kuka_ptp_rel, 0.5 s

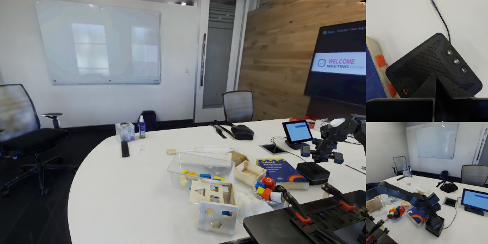R joints -41 148 108 -21 0 0, 443 -384 115, 37 -31 -88, -65 -76 0, 0. Camera -154 624 647, 89 -30 -34, -30 -95 4

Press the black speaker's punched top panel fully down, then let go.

PTP_REL {A1 0.02, A2 1.60, A3 0.15, A4 1.43, A5 0.01, A6 0.02}
